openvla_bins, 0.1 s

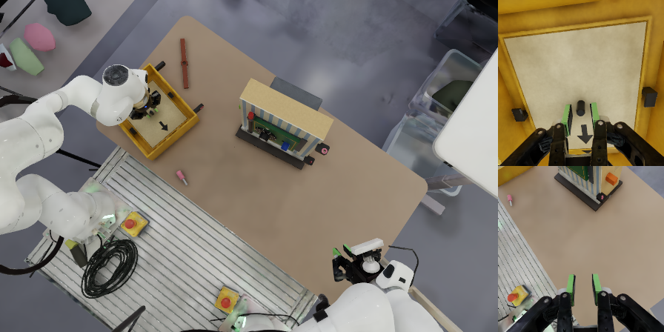R 263 242 935, -26 -32 91, 94 -29 17, 23. L -378 -209 1269, -1 14 99, 74 -66 10, 26. Camera 1267, 0 -14 -99

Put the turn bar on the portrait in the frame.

128 128 128 128 128 128 72 128 126 116 128 128 128 82
